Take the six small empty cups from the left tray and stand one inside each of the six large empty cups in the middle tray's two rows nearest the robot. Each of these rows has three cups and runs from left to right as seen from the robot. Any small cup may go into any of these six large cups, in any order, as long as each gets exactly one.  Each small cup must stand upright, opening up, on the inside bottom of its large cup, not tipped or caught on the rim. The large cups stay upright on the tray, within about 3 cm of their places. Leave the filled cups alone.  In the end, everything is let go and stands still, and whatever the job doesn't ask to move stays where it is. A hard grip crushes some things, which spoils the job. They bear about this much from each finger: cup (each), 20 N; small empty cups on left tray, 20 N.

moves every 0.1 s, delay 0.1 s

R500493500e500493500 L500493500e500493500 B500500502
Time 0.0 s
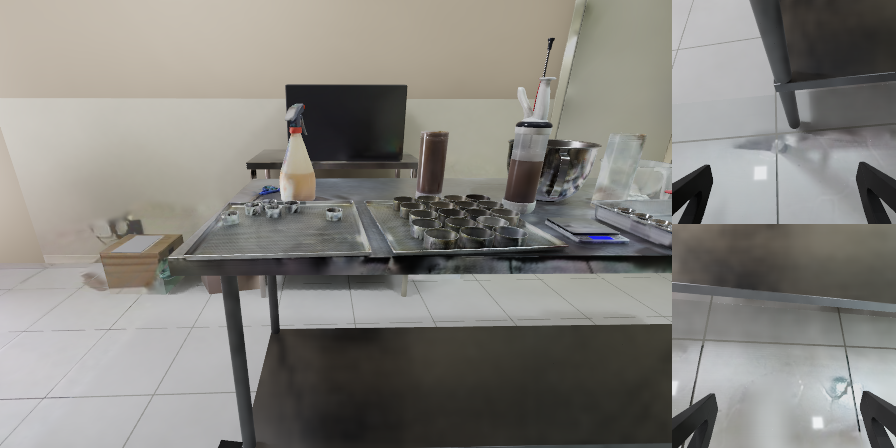C520 R586692365506563578599485504089e582659214 L445689365491561579599513501089e455659214 E500520

R503487501e499486501 L500485500e500486500
R502481500e499481501 L499478500e499481500
R502480500e499479501 L499478500e499479500
R503479500e499478501 L499478500e499478500
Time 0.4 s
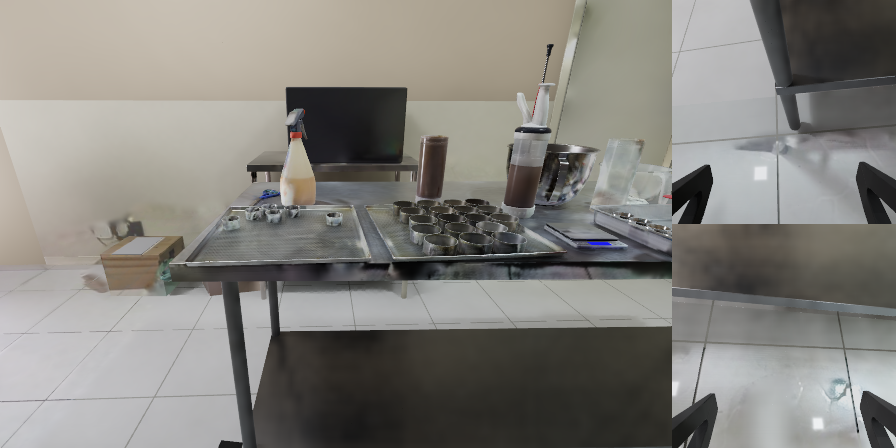C520 R588689360507562578599485503089e581657209 L447686363493561579599513499089e454657211 E500520

R503479500e499477501 L500477500e500477500
R503479500e499477501 L499476500e500477500
R502479500e499477501 L499476500e500477500
R502480500e499478501 L499477500e499478500
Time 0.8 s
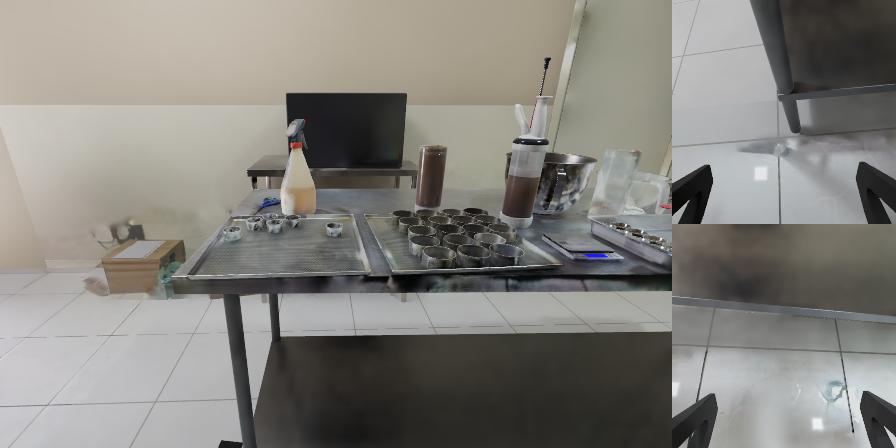C520 R586688364507562578599485503089e580656213 L445686366493561579599513499089e452657215 E500520

R503480500e499478501 L499477500e499478500
R503480500e499478501 L499477500e499477500
R503479500e499477501 L500477500e500477500
R503479500e499477501 L500476500e500477500
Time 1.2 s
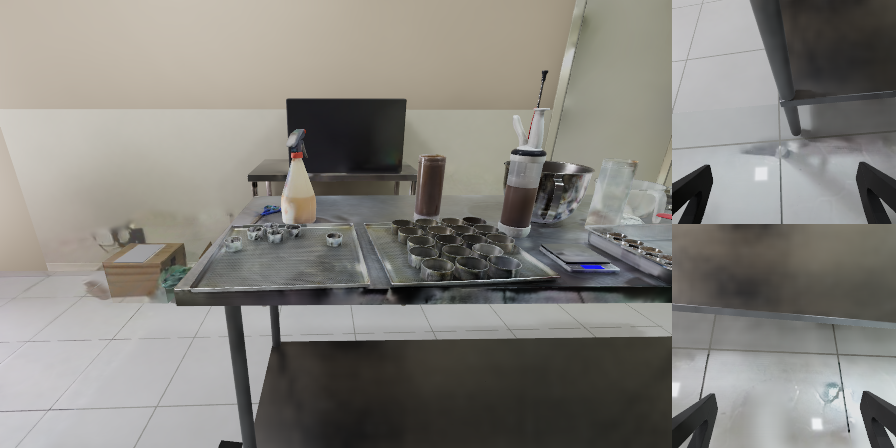C520 R585691364508562578599485501089e577659213 L444688369494561579599513498089e450659217 E500520

R503479500e499477501 L499476500e499477500
R502479500e499478501 L499476500e499477500
R500478500e500478501 L499477500e499478500
R500478500e500478501 L499477500e500478500
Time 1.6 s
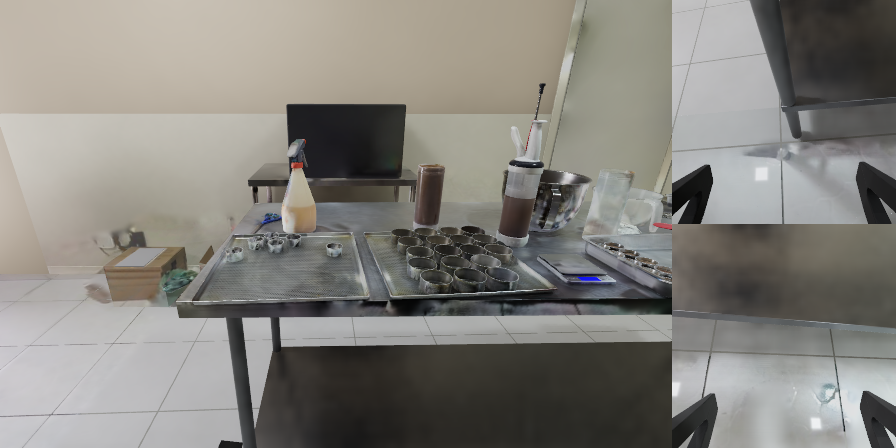C520 R585693364508563578599485502089e578662213 L444691368493561579599513498089e450662216 E500520

R501478500e500477501 L499477500e500477500
R501478500e500477501 L499476500e500477500
R500477501e500477501 L499476500e499477500
R500477501e500477501 L500477500e499477500
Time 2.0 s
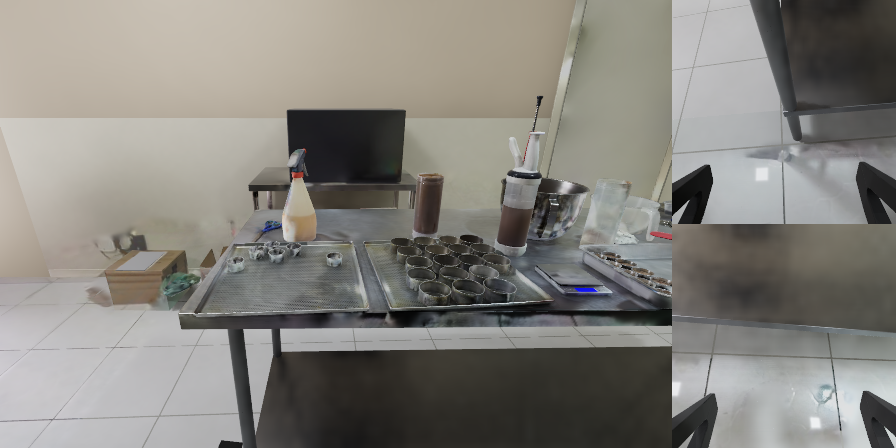C520 R585689369507563578599485503089e579657218 L444686372493561579599513499089e452657220 E500520

R500477501e500477500 L499477500e499477500
R500477500e500477500 L499476500e500477500
R500477500e500478500 L499477500e500478500
R501477500e500478500 L500477500e500478500
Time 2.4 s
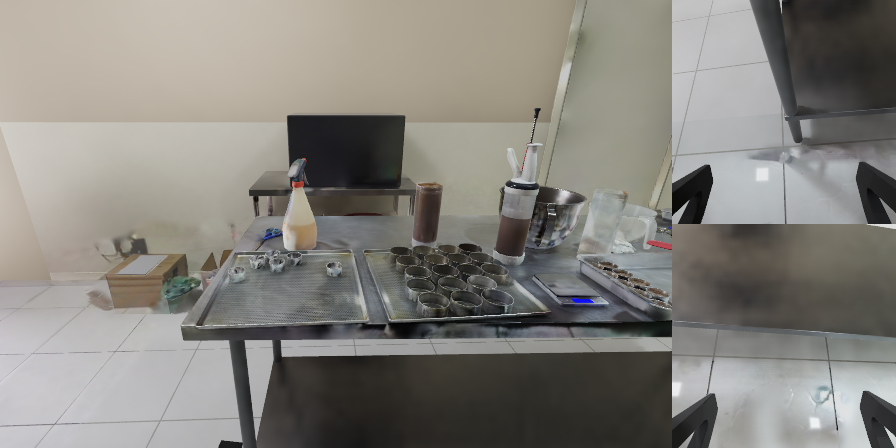C520 R586690364508563578599485502089e579658214 L445687368493561579599513498089e452658216 E500520

R501477500e500478500 L499477500e499477500
R500478500e500477500 L499476500e499477500
R500478500e500477500 L499476500e499477500
R500477501e500477501 L499477500e500477500
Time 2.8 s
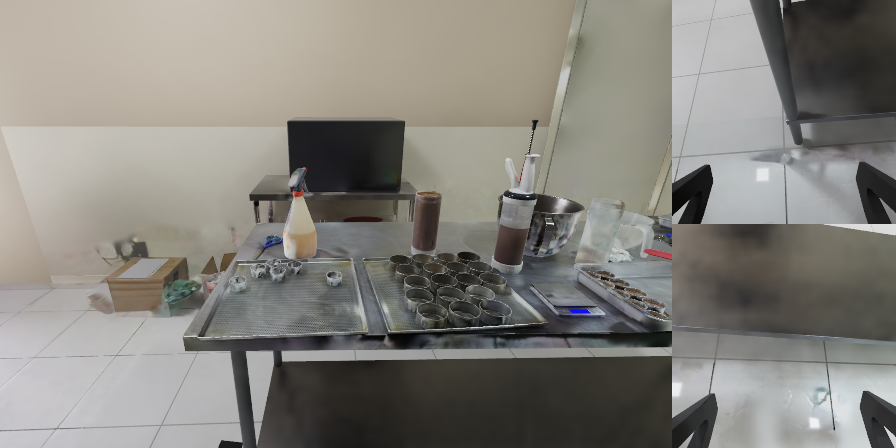C520 R587690366507563578599485503089e582659215 L447688368492561579599513500089e455659217 E500520

R500477501e500477500 L499477500e500477500
R500477500e500477500 L500477500e500477500
R500477500e500478500 L499476500e499478500
R500477500e500478500 L499476500e499478500
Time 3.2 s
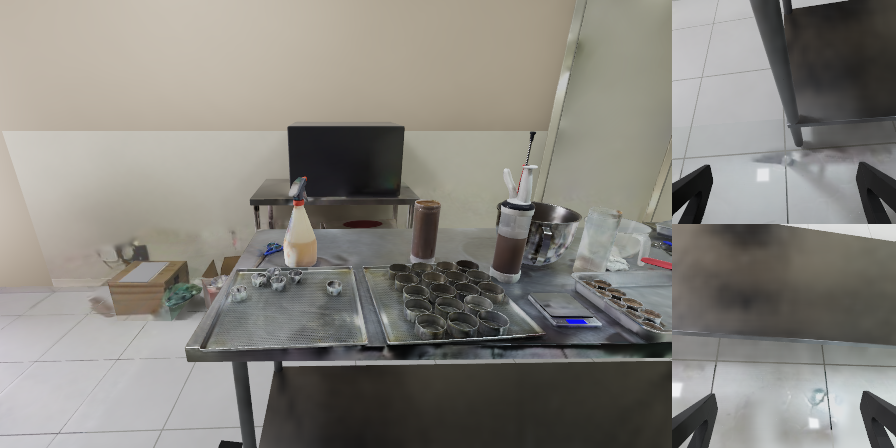C520 R587690364507563578599485503089e580658214 L446688367493561579599513499089e453658216 E500520

R500477500e500478500 L499477500e499478500
R501478500e500477500 L499477500e500477500
R501478500e500477500 L500477500e500477500
R500477500e500477500 L500476500e500477500
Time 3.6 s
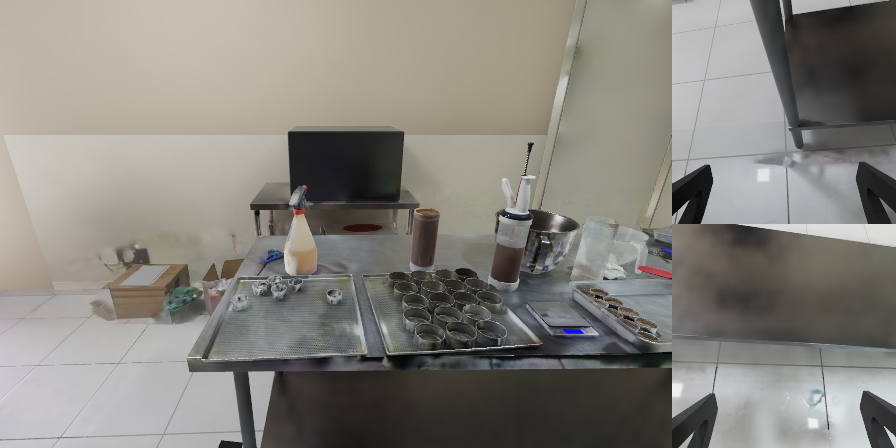C520 R584686365508563578599485502089e577654214 L443684368493561579599513498089e450655217 E500520

R500477500e500477500 L499476500e499477500
R500477500e500477500 L499477500e499477500
R500477501e500477500 L499477500e499477500
R500477501e499478501 L499477500e500478500
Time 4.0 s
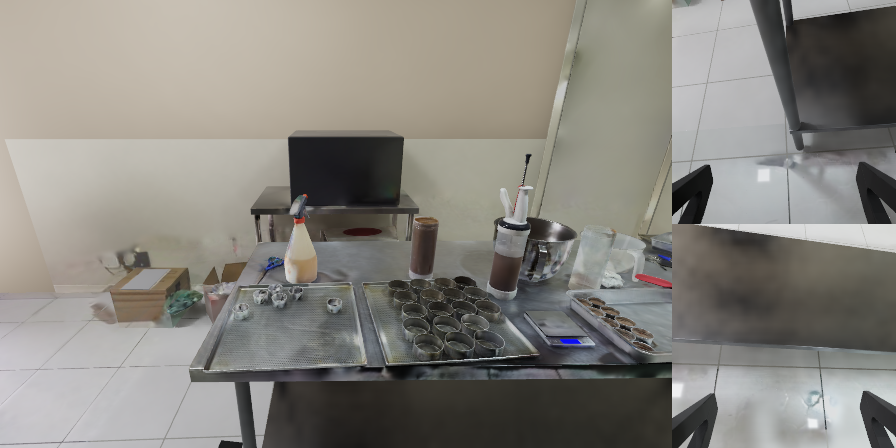C521 R588691363507563578599485503089e582659212 L447689365493561579599513499089e455660214 E500520

R500477500e500478500 L499476500e500478500
R500477500e500478500 L499477500e500477500
R501477500e500477500 L499477500e499477500
R500477500e500477500 L499476500e499477500
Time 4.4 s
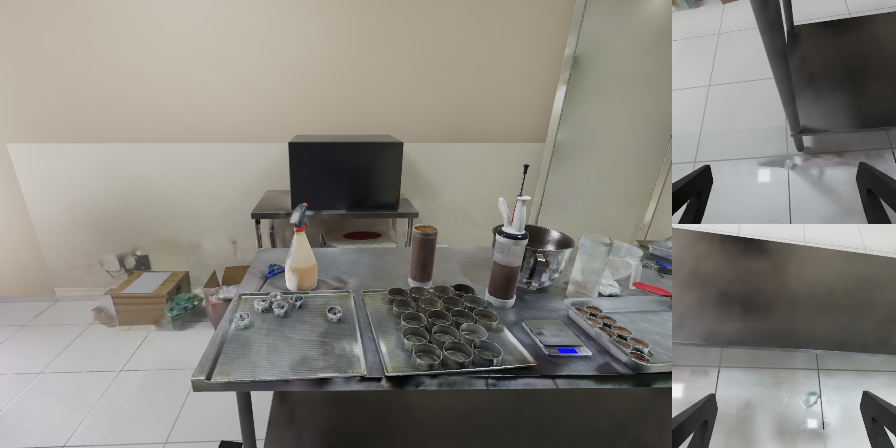C520 R588693365507563578599485503089e582661214 L447690368493561579599513499089e454661216 E500520

R500478500e500477500 L499476500e499477500
R500478500e500477500 L499477500e500477500
R500477501e500478500 L500477500e500477500
R499477501e500478500 L500477500e500478500
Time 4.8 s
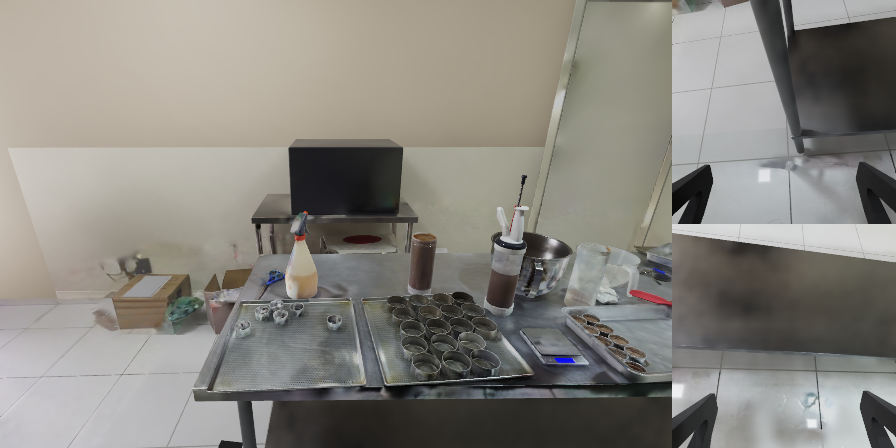C521 R582696362508563578599485502089e576664211 L441693365493561579599513499089e448664214 E500520

R500477500e500478500 L499477500e499478500
R500477500e500477500 L499477500e499477500
R500478500e500477500 L499476500e499477500
R500477501e500477500 L499476500e500477500
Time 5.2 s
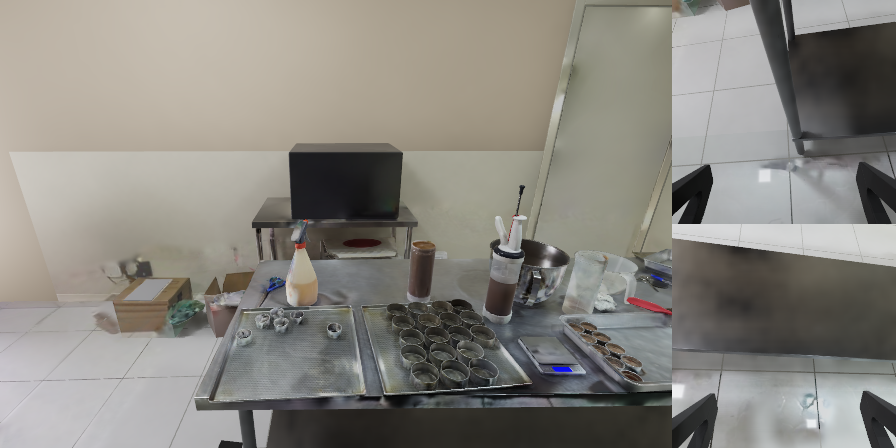C520 R586692366507563578599485503089e580660215 L445689368493561579599513499089e453660217 E500520

R500477500e500477500 L499476500e500477500
R500477500e500477500 L499477500e499477500
R500477500e500478500 L499477500e499477500
R500477500e500478500 L499477500e500478500
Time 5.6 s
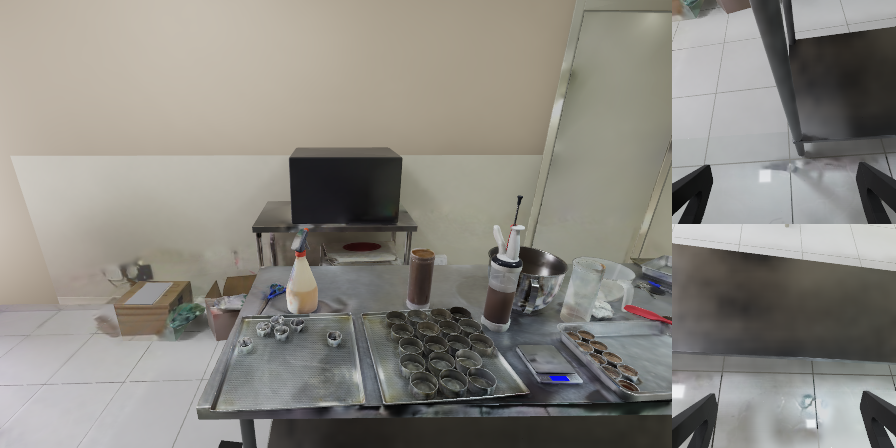C521 R585687364507563578599485502089e578656213 L444685367493561579599513499089e451656216 E500520

R500483500e500484500 L499482500e500484500
R500491500e500490500 L500489500e499490500
R500496500e500495500 L500496500e499495500
Re500497500 L499498500e500497500
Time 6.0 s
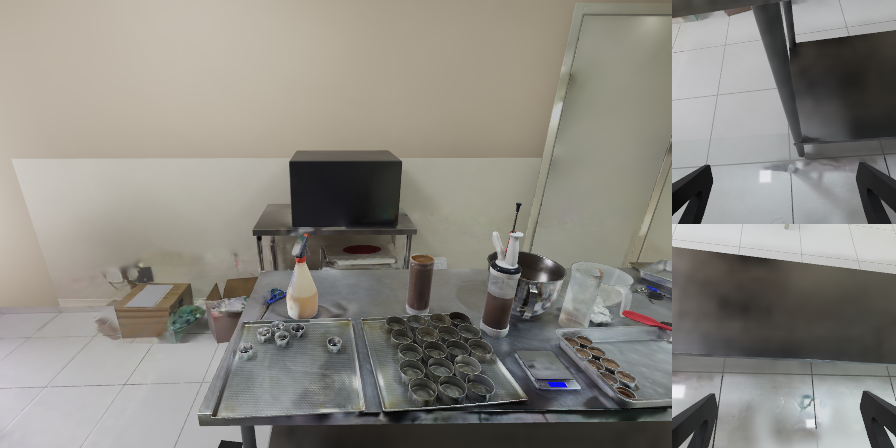C520 R586691362508563578599485502089e578659211 L445689366493561579599513498089e451660214 E500520

Re500497500 L499498499e500497500
Re499497500 L499498500e500497500
L499498500
L499498500
hold
L500498500
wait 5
R500492500e500492500 L500492500e500492500
R500485500e500485500 L500484500e500485500
R500480500e500479500 L500479500e500479500
R500478500e500477500 L500477500e500477500
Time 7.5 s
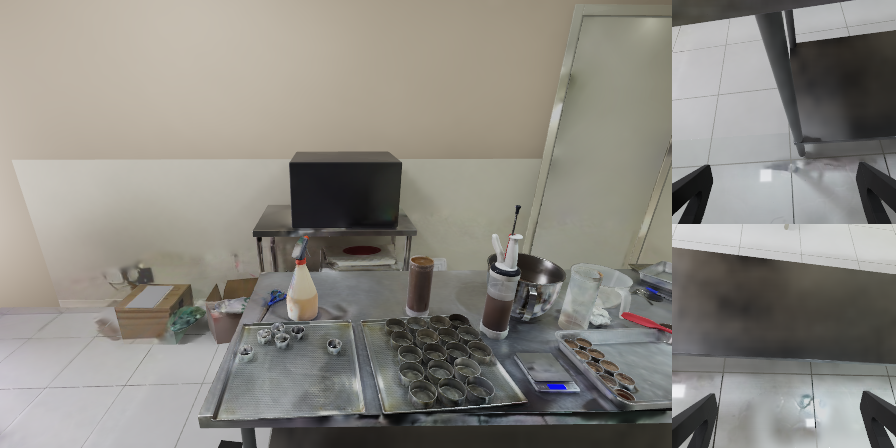C520 R587692365507563577599485503089e581660215 L446689368492561579599513499089e454660217 E500520

R500477500e500477500 L500477500e500477500
R500477500e500477500 L500477500e500477500
R500477500e500478500 L500478500e500478500
R500477500e500478500 L500478500e500478500
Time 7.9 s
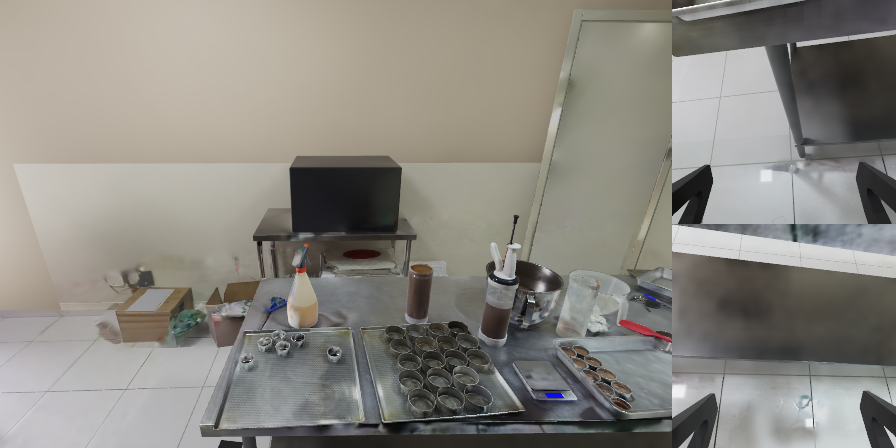C520 R585690364508563577599485502089e578658214 L444687368493561579599513499089e451659216 E500520

R500477501e500478501 L500478500e500478500
R500478500e500477500 L500477500e500477500
R500478500e500477500 L501477500e500477500
R500477500e500477500 L501477500e500477500
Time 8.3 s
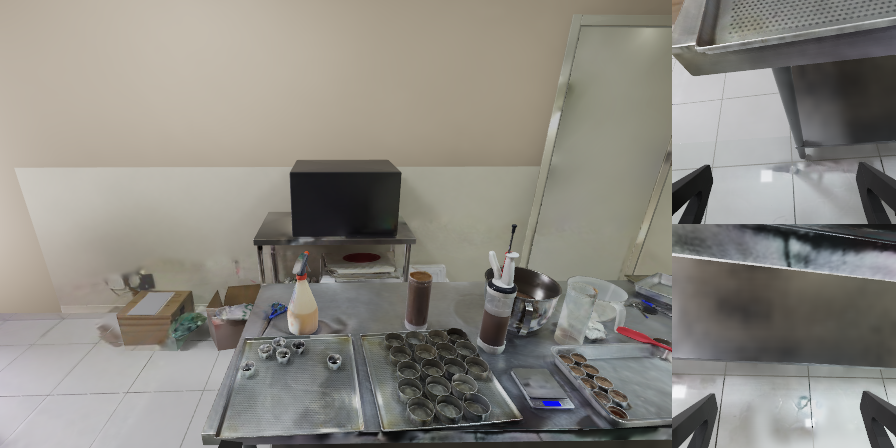C520 R585690362509563577599485500089e576658211 L444687367494561579599513497089e448659216 E500520

R500477500e500477500 L500478500e500477500
R500477500e500477500 L500478500e500477500
R500477500e500477500 L500478500e500477500
R500477501e500478500 L500478500e500478500
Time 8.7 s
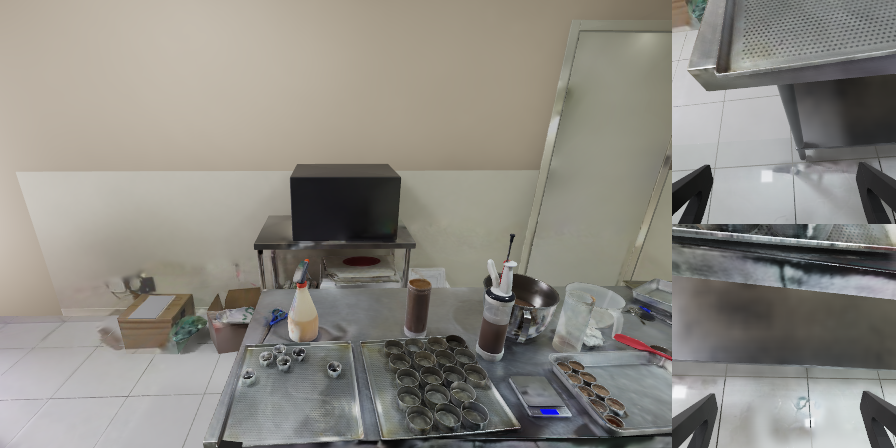C520 R588693364508563577599485502089e581661214 L447690368493561579599513498089e454662217 E500520

R499477501e500478500 L500478500e500478500
R500477500e500478500 L499477500e500478500
R500478499e500477500 L500477500e500477500
R500478500e500477500 L500477500e500477500
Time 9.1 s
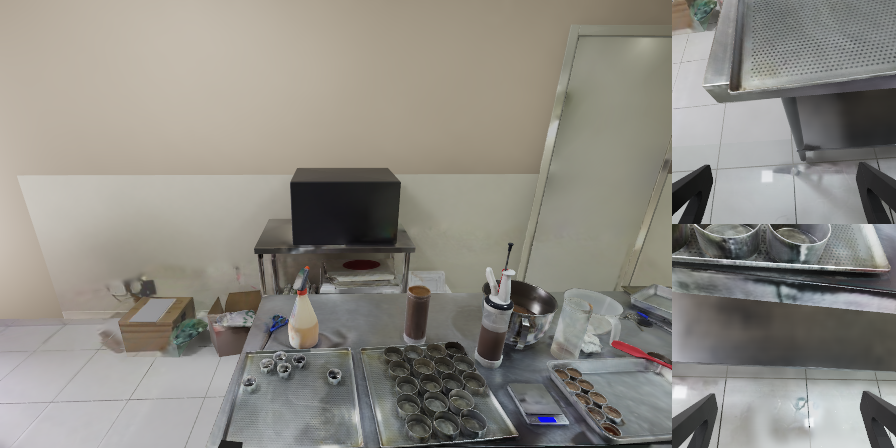C520 R588687365507563577599485503089e582655214 L447684367493561579599513499089e455655216 E500520

R500477500e500477500 L500477500e500477500
R500477500e500477500 L500477500e500477500
R500477500e500477500 L500478500e500477500
R500477501e500477500 L500478500e500477500
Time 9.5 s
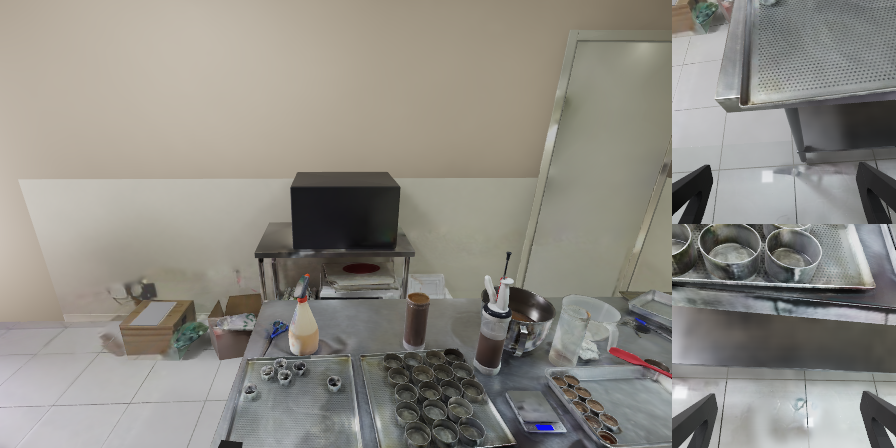C520 R586689364507563577599485503089e580657213 L445686366492561579599513499089e453657215 E500520

R500477500e500478500 L500477500e500478500
R500477500e500478500 L500477500e500478500
R500482500e500482500 L499482500e500482500
R500489500e500488500 L499488500e500488500
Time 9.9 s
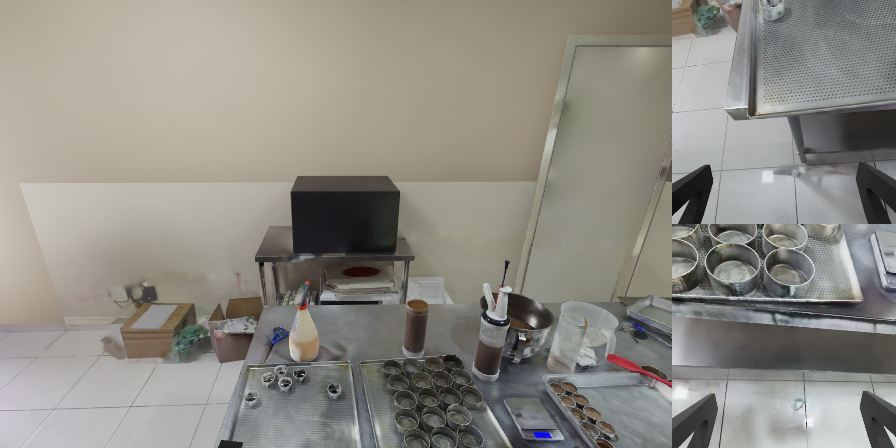C520 R586692364508563577599485502089e579661213 L445689367493561579599513499089e452661216 E500520

R500495500e500493500 L500495500e500493500
Re500495500 Le500495500
Re500495500 Le500495500
Re499495500 Le500495500
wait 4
E657657
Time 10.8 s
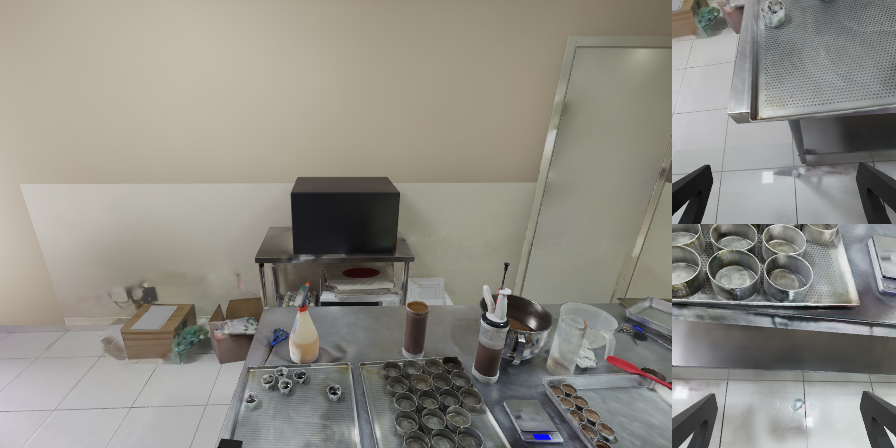C520 R586693364508563577599485502089e579661213 L445689367493561579599513499089e452661216 E508528

E657657
E621613
E549539
E507505
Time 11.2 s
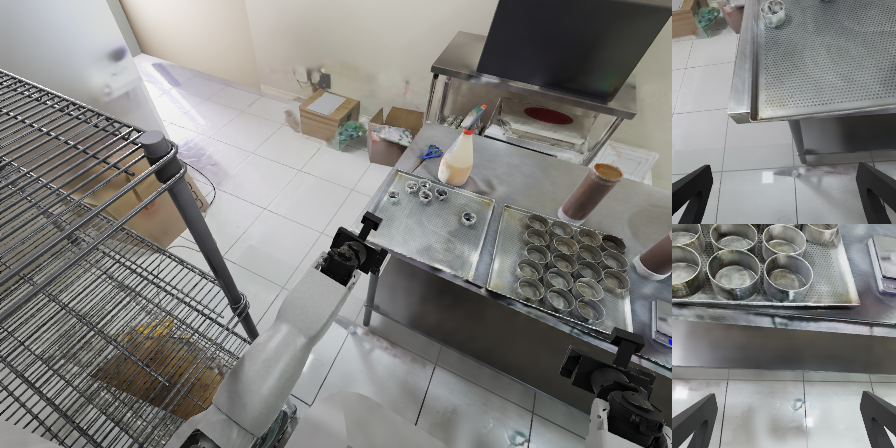C551 R640685308545563563587485453089e559654181 L519681381533561572585513450089e450654246 E531551

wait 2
B505499496
B510499491
B514498488
B518498487
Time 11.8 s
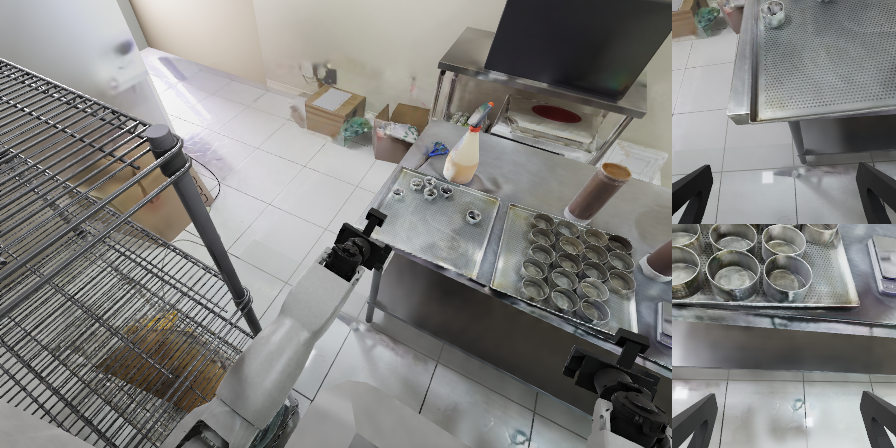C551 R642686307548563561585485450089e557654183 L524682385536561571583513446089e450654253 E531551

B519497485
B519497485
B520497485
B520497486
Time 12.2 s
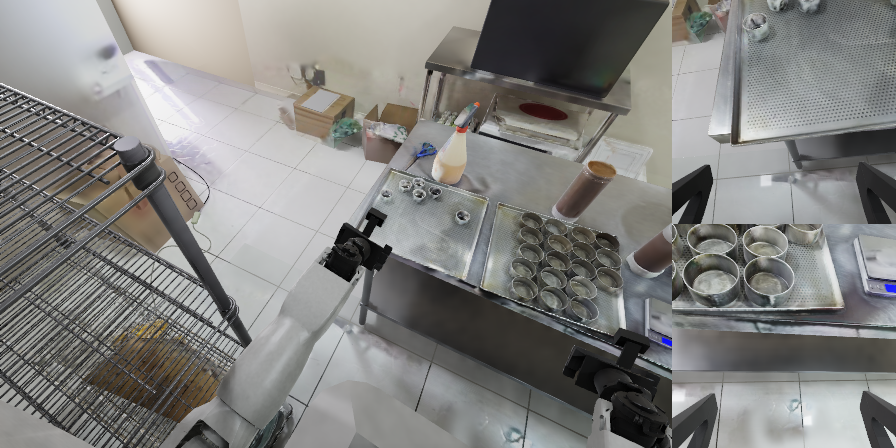C551 R640683303547563562585485450089e555652179 L523679381536561571583513446089e448652249 E531551

B520497485
B520497485
B519497485
B519497485
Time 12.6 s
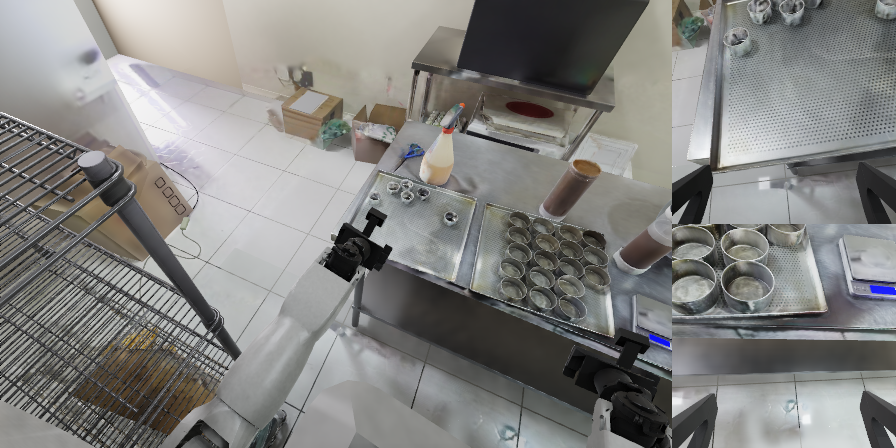C551 R640683305547563562585485450089e555652180 L521680382535561571584513447089e448652249 E531551

B519497485
B520497485
B520497486
B520497486
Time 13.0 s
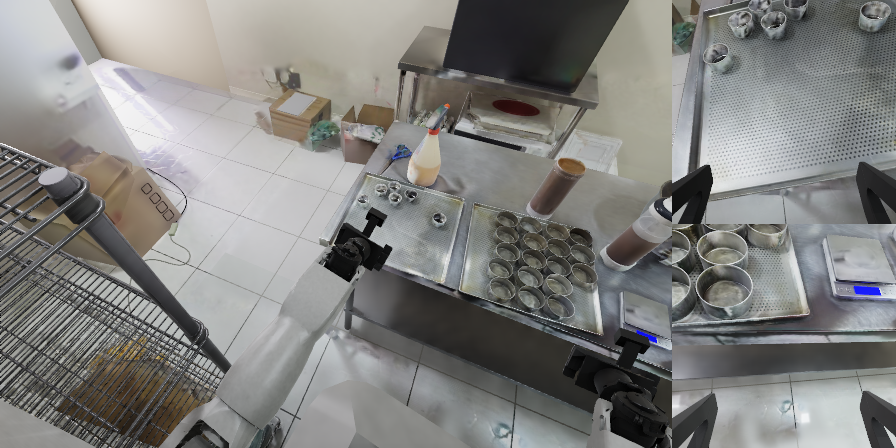C552 R643683301548563561585485449089e557652177 L526680379536561571583513446089e451652247 E531551

B520497486
B520497485
B520497485
B520497485
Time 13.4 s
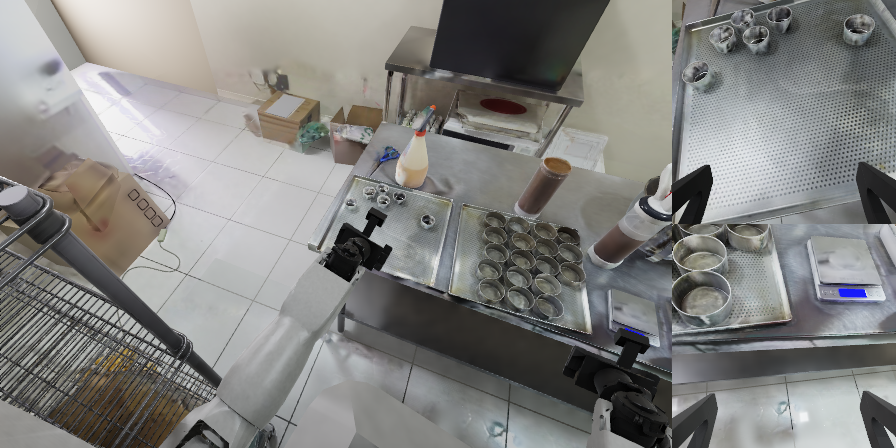C551 R642683304547563562585485450089e557652179 L524680381536561571583513447089e450652249 E531551

B519497485
B519497485
B519497485
B520497485
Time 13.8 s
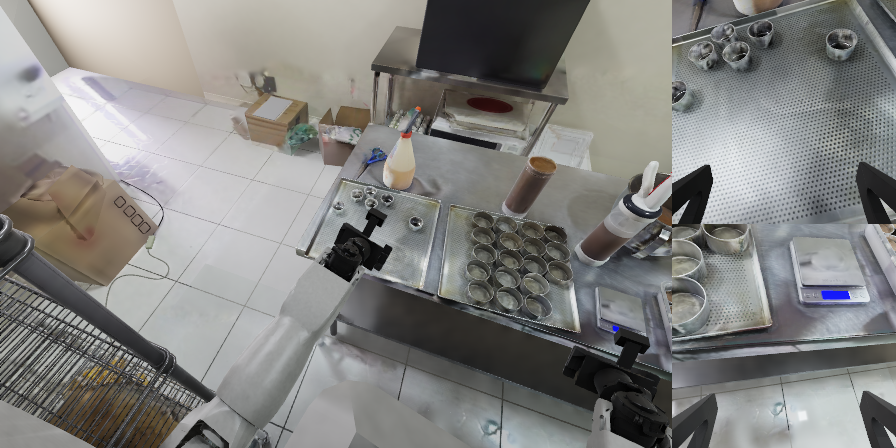C551 R640681304547563562585485450089e555649179 L522677380535561571584513447089e448650248 E531551

B520497485
B520497485
B520497485
B520497485
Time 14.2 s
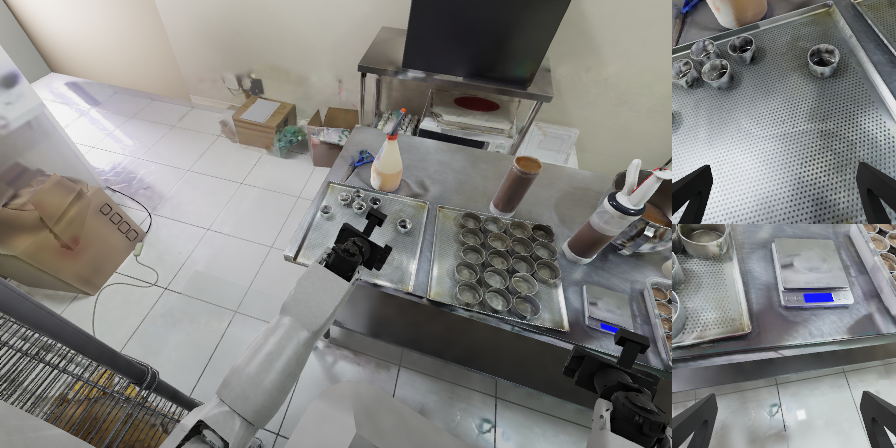C551 R643684306547563562585485450089e559652181 L525680383535561571584513447089e451653250 E531551

B520497486
B520497486
B520497485
B520497485
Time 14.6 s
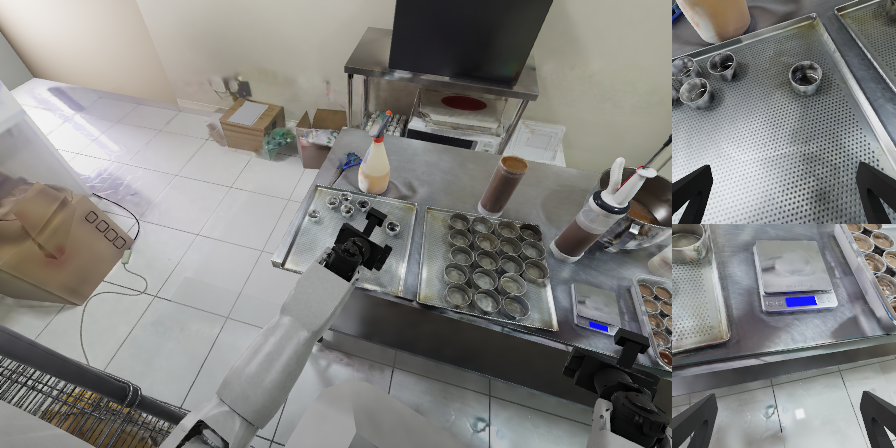C551 R640684306546563562586485451089e556652180 L521680381535561571584513448089e449652248 E531551

B520497485
B520497485
B520497485
B520497485
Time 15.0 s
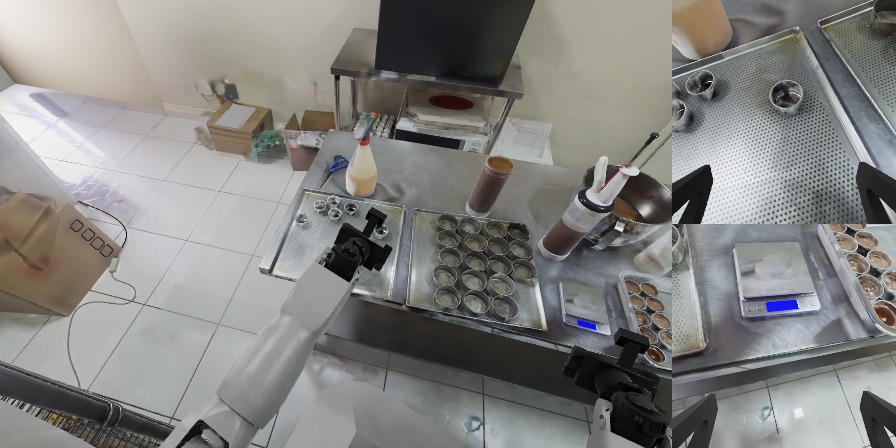C551 R643682305547563562585485450089e558651180 L525679382536561571583513446089e451651250 E531551

B520497485
B519497485
B519497486
B519497486
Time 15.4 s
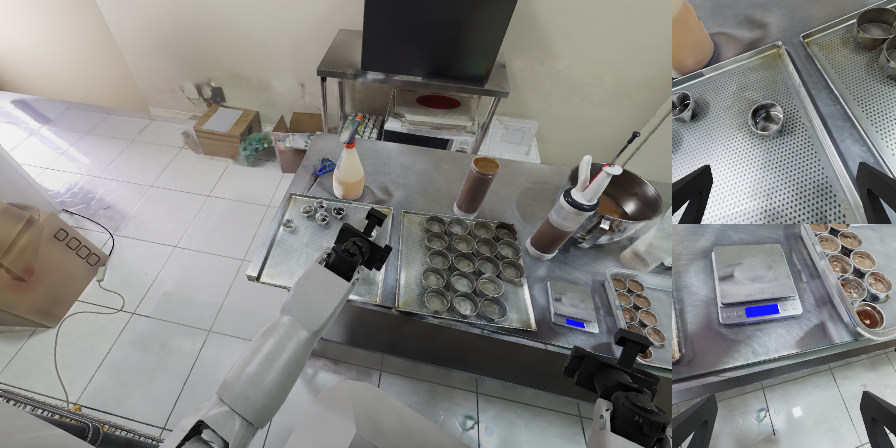C551 R642683308547563562586485451089e558651182 L523679383535561571584513448089e451652251 E531551

B520497485
B520497485
B520497485
B520497485
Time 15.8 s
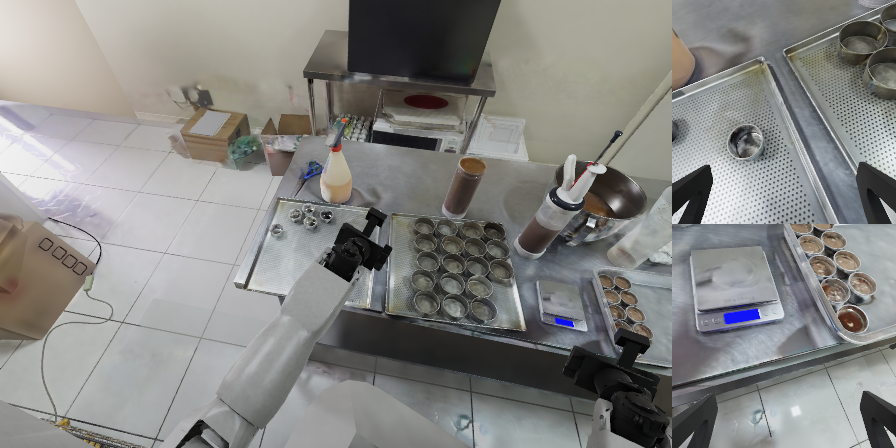C551 R642682307547563562585485450089e558650182 L524678383535561571584513447089e451650251 E531551

B520497485
B520497485
B520498485
B520498485
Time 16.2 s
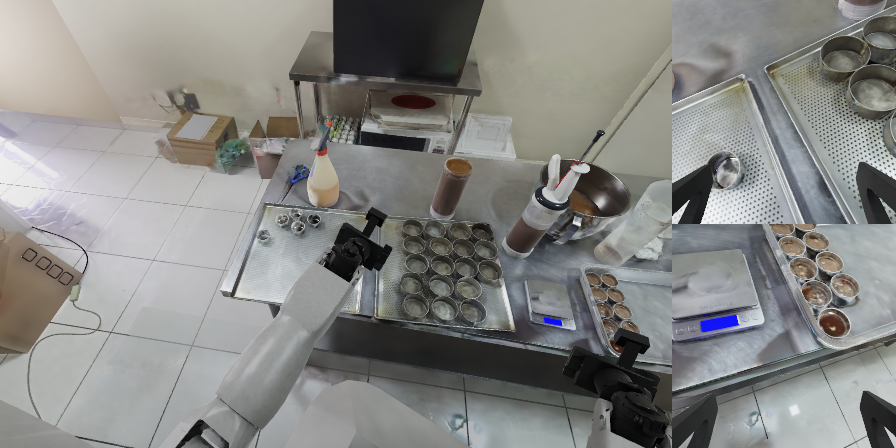C551 R642684304547563562585485450089e557653180 L524681381535561571584513447089e451653249 E531551

B520498486
B520497486
B520497485
B520497485
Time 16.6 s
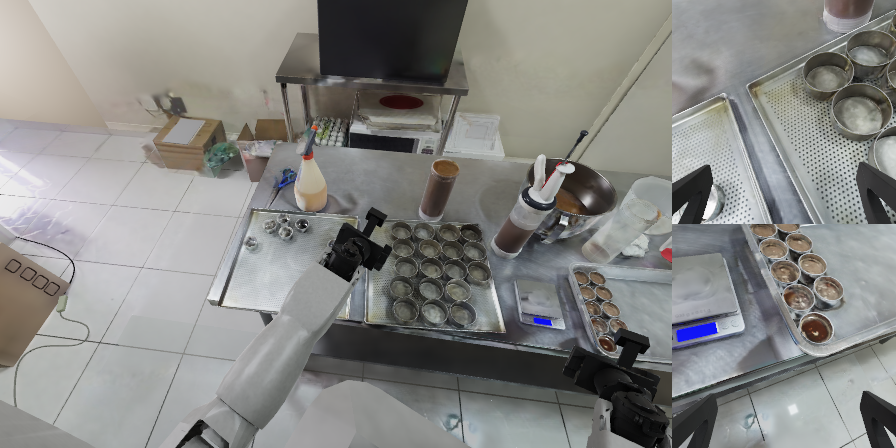C552 R645684303547563562585485450089e560653178 L527681380536561571583513447089e453653248 E531551

B520497485
B520497485
B520497485
B520497485
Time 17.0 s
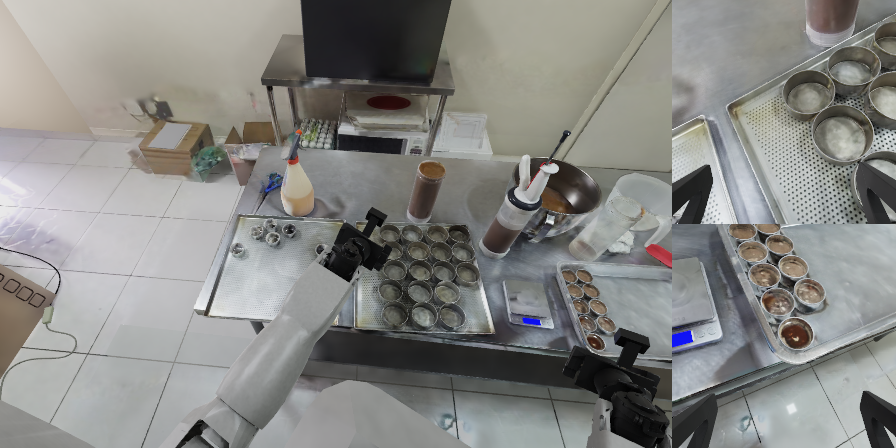C551 R642684304548563561585485449089e556653180 L524680382536561571583513446089e449653250 E531551

B520497485
B520498485
B520498486
B520498486
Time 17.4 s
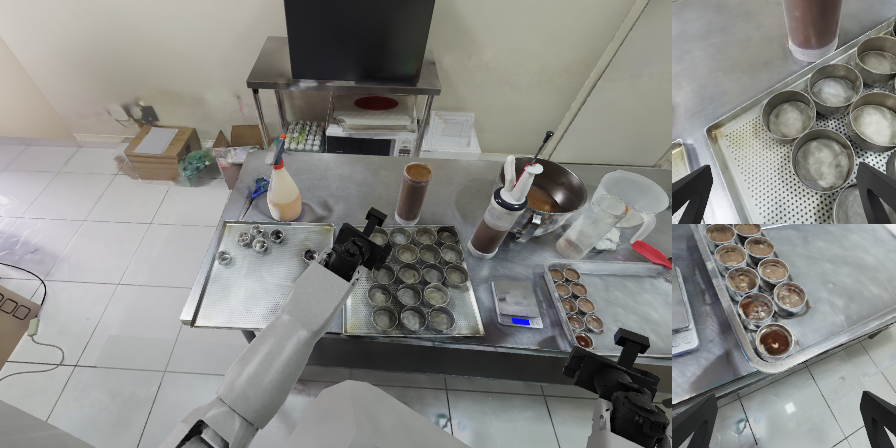C551 R643686305547563562585485450089e558655181 L525683382535561571584513447089e451655250 E531551

B520497486
B520497485
B520497485
B520497485
